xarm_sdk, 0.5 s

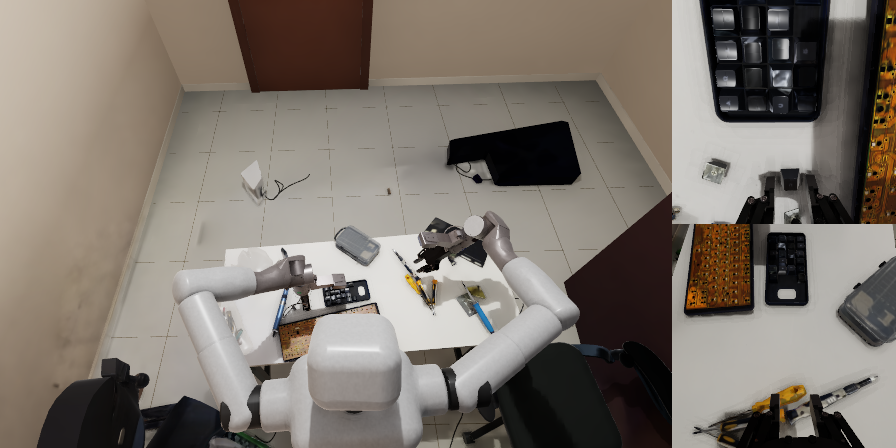R 437 -278 131, -6 61 -79, 100 8 -1, 28. L 378 123 17, 0 0 -100, -99 -12 0, 28. Camera -116 24 1296, 54 -2 -84, -8 -100 -2
right.set_servo_cartesian([436.6, -278.1, 131.3, -179.5, -37.9, 94.5])
right.set_gripper_position(339)
left.set_servo_cartesian([378.2, 122.8, 17.3, -180.0, -0.1, -82.9])
left.set_gripper_position(337)

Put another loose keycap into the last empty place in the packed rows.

right.set_servo_cartesian([436.7, -278.3, 131.2, -179.6, -37.9, 94.6])
right.set_gripper_position(344)
left.set_servo_cartesian([378.3, 123.1, 22.5, -180.1, -0.1, -83.3])
left.set_gripper_position(92)
